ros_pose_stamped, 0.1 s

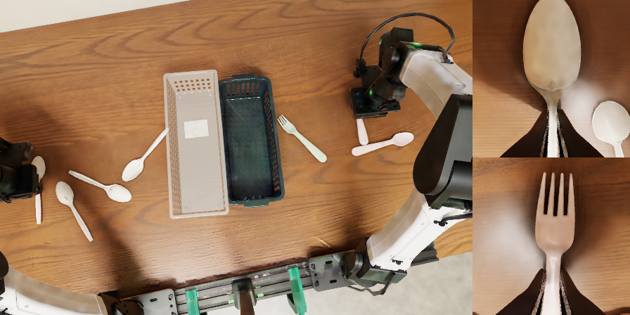R 349 -373 15, -5 2 -100, -9 -100 -2, 14. L 316 445 16, -7 -2 -100, -2 -100 2, 9. Camera 148 -6 753, 20 -5 -98, -20 -98 1
right_pose: {position: {x: 0.3487, y: -0.3731, z: 0.0150}, orientation: {x: -0.999, y: 0.045, z: 0.027, w: 0.010}}
right_gripper: {position: 0.0141}
left_pose: {position: {x: 0.3160, y: 0.4454, z: 0.0164}, orientation: {x: 0.999, y: -0.013, z: -0.037, w: 0.010}}
left_gripper: {position: 0.0086}

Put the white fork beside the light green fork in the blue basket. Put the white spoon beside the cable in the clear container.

right_pose: {position: {x: 0.3577, y: -0.3763, z: 0.0670}, orientation: {x: -0.999, y: 0.045, z: 0.008, w: 0.001}}
right_gripper: {position: 0.0000}
left_pose: {position: {x: 0.3267, y: 0.4487, z: 0.0682}, orientation: {x: 1.000, y: -0.013, z: -0.010, w: 0.003}}
left_gripper: {position: 0.0000}
